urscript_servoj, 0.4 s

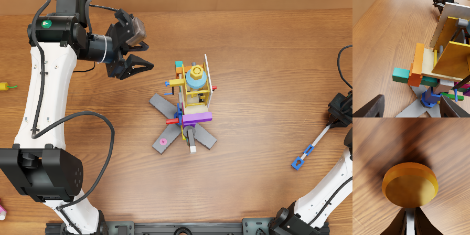R joints -35 133 100 -74 -2 12, 308 -460 20, -19 18 -96, -71 -70 1, 8. L joints -2 108 110 -74 55 62, 394 98 300, 14 -82 -55, -97 -23 10, 54. Camera 21 36 913, 34 -1 -94, -2 -100 0
servoj([-0.6103, 2.3282, 1.7539, -1.2971, -0.0375, 0.2076]) # right
rq_move(233) # right
servoj([-0.0331, 1.8845, 1.9205, -1.2851, 0.9626, 1.0744]) # left
rq_move(114) # left

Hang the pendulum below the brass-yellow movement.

servoj([-0.6095, 2.3081, 1.8026, -1.3455, -0.0381, 0.2064]) # right
rq_move(255) # right
rq_move(115) # left
